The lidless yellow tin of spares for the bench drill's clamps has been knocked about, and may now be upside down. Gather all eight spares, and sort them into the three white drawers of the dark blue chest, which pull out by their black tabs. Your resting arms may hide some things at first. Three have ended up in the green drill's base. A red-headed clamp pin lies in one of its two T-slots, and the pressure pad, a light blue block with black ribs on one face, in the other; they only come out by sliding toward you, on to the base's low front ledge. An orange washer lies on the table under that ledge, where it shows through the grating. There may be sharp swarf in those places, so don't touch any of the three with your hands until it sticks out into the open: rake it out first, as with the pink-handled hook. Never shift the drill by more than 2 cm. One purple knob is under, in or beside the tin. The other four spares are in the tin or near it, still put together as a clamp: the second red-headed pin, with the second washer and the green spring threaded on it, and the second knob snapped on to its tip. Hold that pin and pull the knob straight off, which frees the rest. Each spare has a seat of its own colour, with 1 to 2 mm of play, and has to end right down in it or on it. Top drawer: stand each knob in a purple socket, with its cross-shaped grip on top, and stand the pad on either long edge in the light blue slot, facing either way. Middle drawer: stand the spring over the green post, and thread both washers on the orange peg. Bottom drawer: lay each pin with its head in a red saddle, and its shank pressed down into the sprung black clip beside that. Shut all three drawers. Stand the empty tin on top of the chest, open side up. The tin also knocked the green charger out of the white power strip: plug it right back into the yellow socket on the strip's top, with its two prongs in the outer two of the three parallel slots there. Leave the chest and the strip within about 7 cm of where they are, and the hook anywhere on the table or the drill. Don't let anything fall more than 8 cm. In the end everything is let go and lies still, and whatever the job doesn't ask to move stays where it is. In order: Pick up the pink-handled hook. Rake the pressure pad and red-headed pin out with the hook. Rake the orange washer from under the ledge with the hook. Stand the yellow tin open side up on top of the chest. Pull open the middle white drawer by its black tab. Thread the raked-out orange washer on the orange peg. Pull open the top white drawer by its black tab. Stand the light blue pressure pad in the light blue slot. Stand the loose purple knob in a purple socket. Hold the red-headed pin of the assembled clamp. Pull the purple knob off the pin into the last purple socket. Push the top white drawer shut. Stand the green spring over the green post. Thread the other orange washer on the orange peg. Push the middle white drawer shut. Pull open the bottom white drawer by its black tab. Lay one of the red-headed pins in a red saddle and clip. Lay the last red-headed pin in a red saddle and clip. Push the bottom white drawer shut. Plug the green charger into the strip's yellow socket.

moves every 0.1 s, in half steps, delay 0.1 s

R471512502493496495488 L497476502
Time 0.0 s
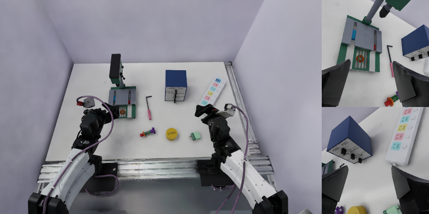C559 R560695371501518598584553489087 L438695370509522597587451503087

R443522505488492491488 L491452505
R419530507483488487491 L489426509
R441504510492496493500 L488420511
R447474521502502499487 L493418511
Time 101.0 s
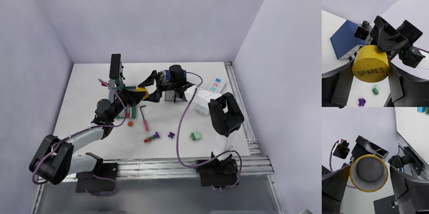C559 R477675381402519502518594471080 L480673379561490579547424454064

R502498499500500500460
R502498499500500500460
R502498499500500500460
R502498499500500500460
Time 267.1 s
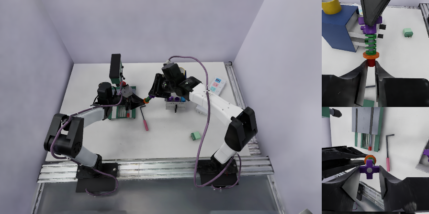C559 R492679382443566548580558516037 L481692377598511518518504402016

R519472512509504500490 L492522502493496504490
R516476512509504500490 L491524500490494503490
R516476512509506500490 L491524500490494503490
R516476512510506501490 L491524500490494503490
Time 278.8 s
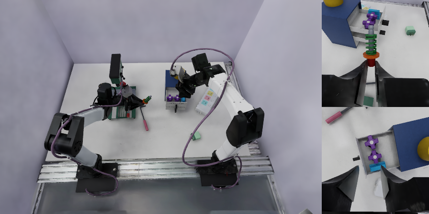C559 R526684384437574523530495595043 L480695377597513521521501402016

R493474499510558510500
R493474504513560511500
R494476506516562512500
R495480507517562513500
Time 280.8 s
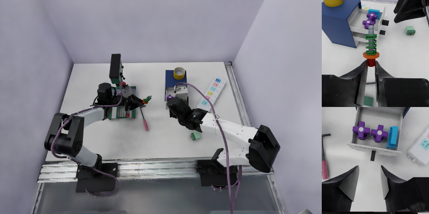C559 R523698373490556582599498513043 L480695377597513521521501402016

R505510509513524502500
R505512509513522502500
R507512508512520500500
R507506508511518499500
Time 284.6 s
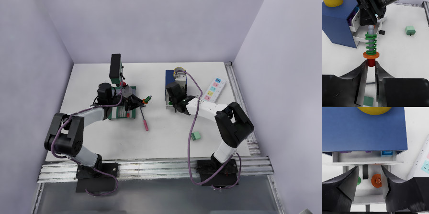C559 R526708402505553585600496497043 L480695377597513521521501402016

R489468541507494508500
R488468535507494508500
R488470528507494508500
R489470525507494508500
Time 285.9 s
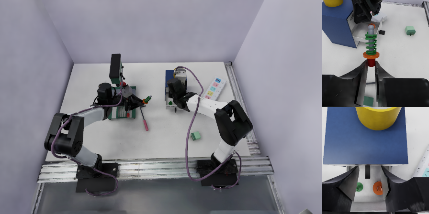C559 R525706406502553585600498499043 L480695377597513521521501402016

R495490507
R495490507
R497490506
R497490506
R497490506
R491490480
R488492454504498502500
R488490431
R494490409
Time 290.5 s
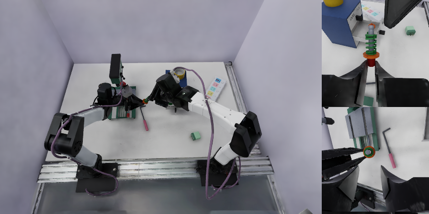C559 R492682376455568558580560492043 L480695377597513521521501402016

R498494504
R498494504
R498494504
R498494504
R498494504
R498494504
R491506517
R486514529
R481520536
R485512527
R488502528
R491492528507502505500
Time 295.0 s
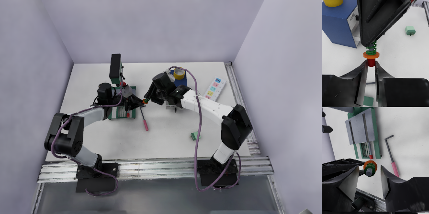C559 R487688383455567559579561492043 L480695377597513521521501402016

hold
hold
R500502500502500499460
R498502501502500499460
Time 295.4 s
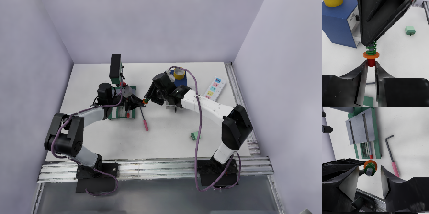C559 R487689383455567559579561492032 L480695377597513521521501402016

R498502501502500499469
R500500500502500499481
R500500500502500499480
R500500500502500499480
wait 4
R516484507
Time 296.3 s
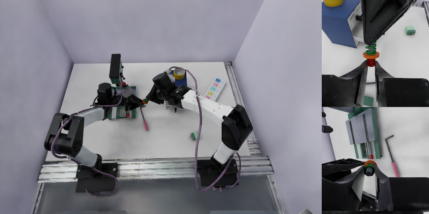C559 R487689383455567559579561492021 L480695377597513521521501402016

R529468511
R540454509
R549440513
R554434513
R554434513
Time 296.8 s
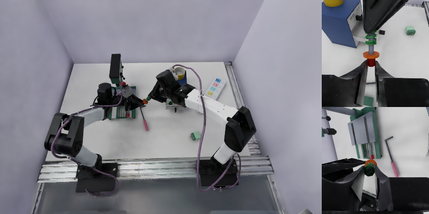C559 R491683384454566560578562491021 L480695377597513521521501402016

R538450510
R525466507
R522474510503496482490
R524474514510494469490
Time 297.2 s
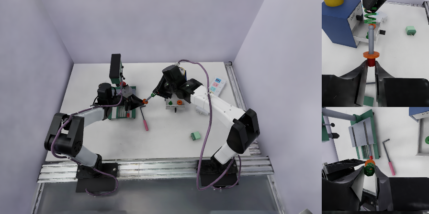C559 R497680385456567560579560490021 L480695377597514522522501402016

R533484525515494457490
R541512532516496447490
R550552531511498438490
R554570529509498435490
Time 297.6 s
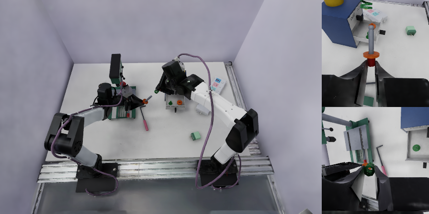C559 R502677389468569565589546495021 L480695377597514522522501402016

R555574528512496436490
R554576527513494438490
R550588520509494442490
R539592517506494450490
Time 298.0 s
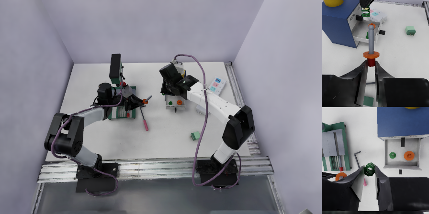C559 R510687392486571569598521498021 L480695377597513521521501402016

R529584515505496460490
R521568516505496468490
R511542515506496478490
R507534517504498484490
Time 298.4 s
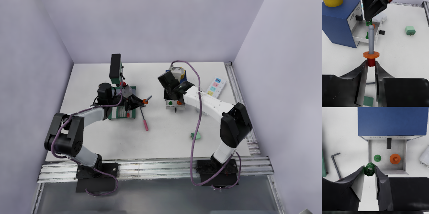C559 R515697393496572569600506500021 L480695377597513521521501402016

R508534514502500487490
R509534511500500488490
R508534509499500489490
R509536508497502490490
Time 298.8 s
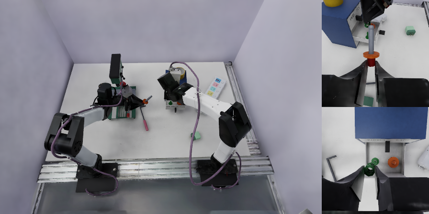C559 R515699394497571571600504500021 L480695377597513521521501402016

R508536509498502492490
R508538507498502492490
R508540507498502492490
R508534507498502492490
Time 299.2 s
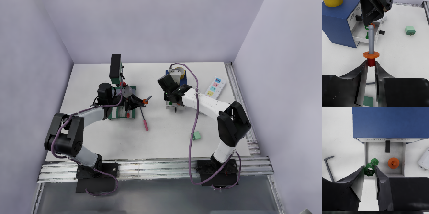C559 R515702394498570571600503500021 L480695377597513521521501402016

R507528508498502492490
R507522508498502492490
R507520508498502492490
R507522505496500493490
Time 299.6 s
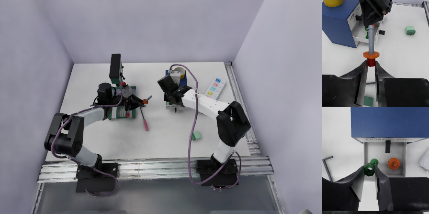C559 R515702395498570571600503500021 L480695377597513521521501402016

R507522505496500493490
R506518503496500493490
R506512503
R506504503
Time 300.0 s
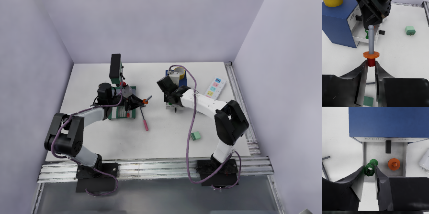C559 R516705395499571570600500501021 L480695377597513521521501402016

R504498502
R504496502
hold
hold
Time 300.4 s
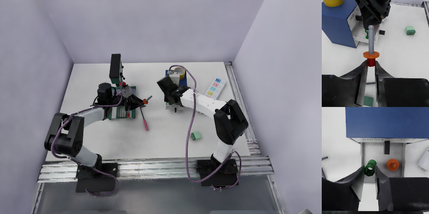C559 R516706395500571570600500500021 L480695377597513521521501402016

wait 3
R499496498
hold
hold
R498496501
R498496501
R497496502
R499498503
R503500505
R503500505
R503500505
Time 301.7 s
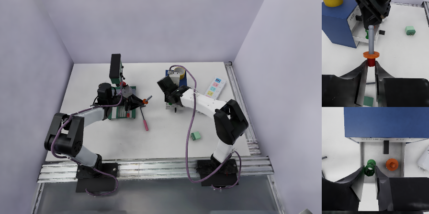C559 R517706395501572570600499500021 L480695377597513521521501402016

hold
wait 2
R498504501
R497506502
R497510502
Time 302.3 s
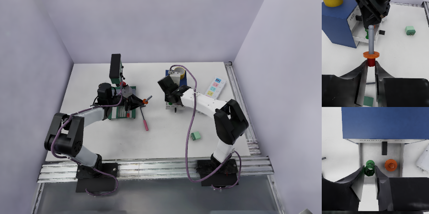C559 R517706396501571570600499500021 L480695377597513521521501402016

R497514499
R499522498
R501528497
R501536495
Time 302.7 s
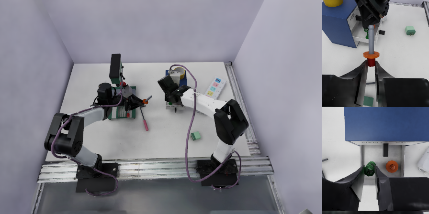C559 R517706396500570571600500500021 L480695377597513521521501402016

R502538496
R501538497
R501540497
R500542496
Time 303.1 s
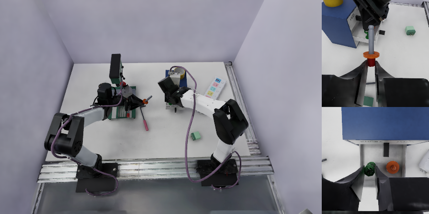C559 R517708396500570571600501500021 L480695377597513521521501402016

R501542495
R504542491
R506544490494500497490
R506544487493500495490
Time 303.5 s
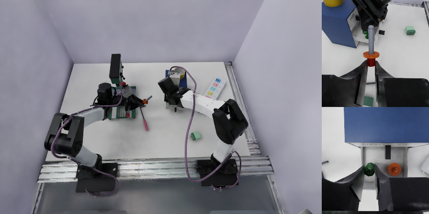C559 R516707398499568573600502500021 L480695377597513521521501402016

R506544487491500496490
R507544484491498496490
R507544484491498496490
R506544483488498495490
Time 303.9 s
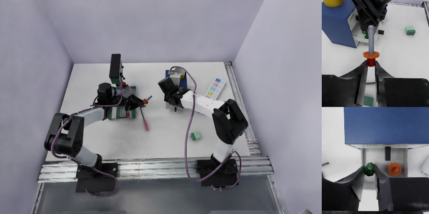C559 R516707399499566575600503498021 L480695377597513521521501402016

R506544478485498495490
R506544474483496494490
R506544474484496493490
R507544475484496493490
R507542475484496493490
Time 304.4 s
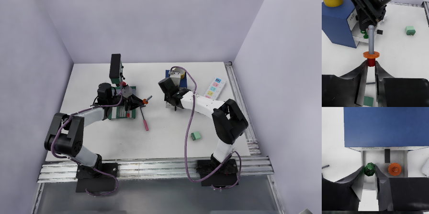C559 R516707399499565576600503498021 L480695377597513521521501402016

R507544475484496493490
R500500500500500500490
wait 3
R499494498
R499486498
R501482493489496497490
R503476485480494493490
R504482486483494494490
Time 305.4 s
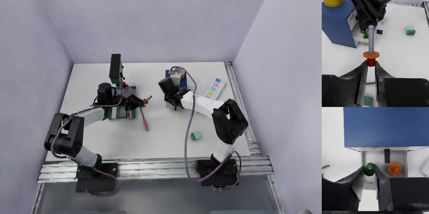C559 R517707398500568574600502499021 L480695377597513521521501402016

R502484492488496495490
R500484500
R499484505
R499482507
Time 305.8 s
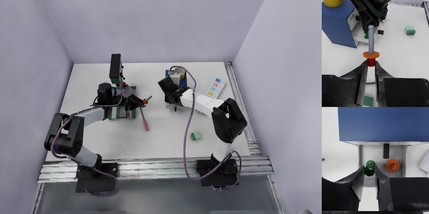C559 R517709396500573569600500500021 L480695377597513521521501402016

R499478507
R499474510
R499474510
R500474509
R499474510
R499474510
R500474509
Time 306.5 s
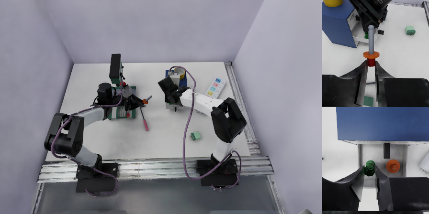C559 R517710396500573568600499501021 L480695377597513521521501402016

R499476507
R499480507
R499482507504502502490
R499484507505502504490
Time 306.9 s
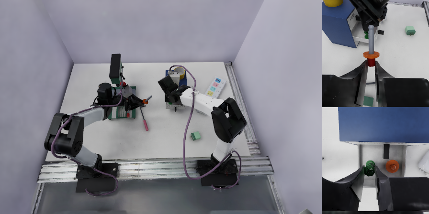C559 R517709397500573568600499501021 L480695377597513521521501402016

R499486505505502504490
R498490504
R497490502
R497492502
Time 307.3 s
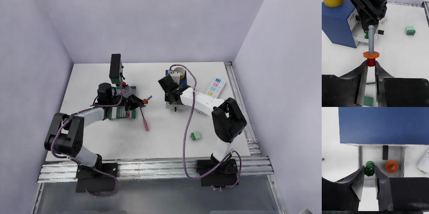C559 R517708397500573568600499501021 L480695377597513521521501402016

R497494502
R497498502
hold
R500504500
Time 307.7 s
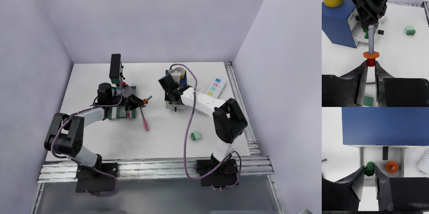C559 R517706398499572570600501501021 L480695377597513521521501402016

R499504498
R501506497
R501506497
R501506497
R501506497
R500508491
R497510486499498498490
R497510486
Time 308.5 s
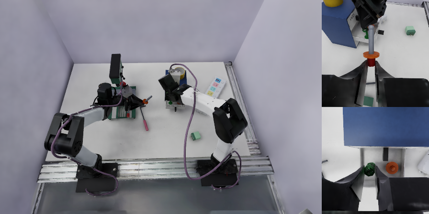C559 R517706398499571570600501500021 L480695377597513521521501402016

R498510485
R498506485
R497504486
R493502488
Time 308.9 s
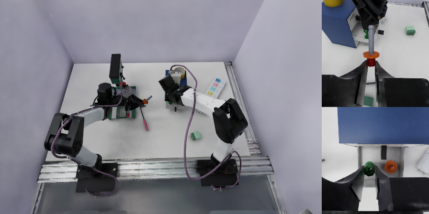C559 R518708397500572570600500500021 L480695377597513521521501402016

R492500491
R493502492
R493502492
R493502492
R493502492
R497502495
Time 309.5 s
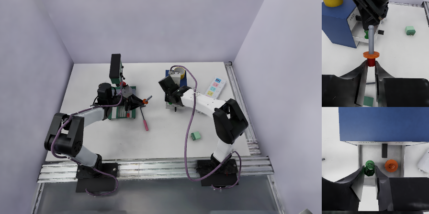C559 R517708396500572570600500501021 L480695377597513521521501402016

hold
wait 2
R500504500
R500506500
R500510500
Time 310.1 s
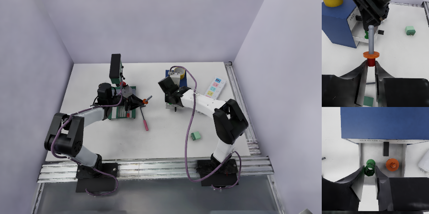C559 R517708396499571570600500501021 L480695377597513521521501402016

R500512500
R500514500
R500516500
R500514500
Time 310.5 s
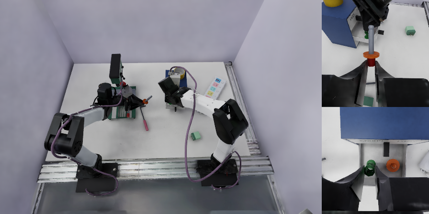C559 R517708396499571570600501500021 L480695377597513521521501402016

R502514499
R502512499
R502512499
R502512499
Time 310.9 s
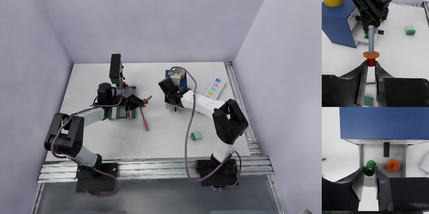C559 R517709396499571571600501500021 L480695377597513521521501402016

R502512499
R502512499
R502512499
R502512499
R502512499
R501510497
R501510497
R499510498
R501510497
R499506498
hold
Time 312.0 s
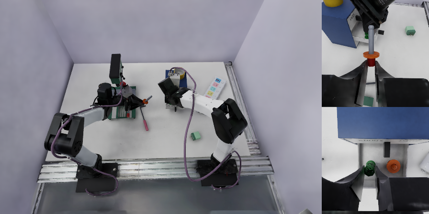C559 R517710396500571570600500500021 L480695377597513521521501402016

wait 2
R499504498
R500510500
R500512500
R500518500
R497520499
R497520499
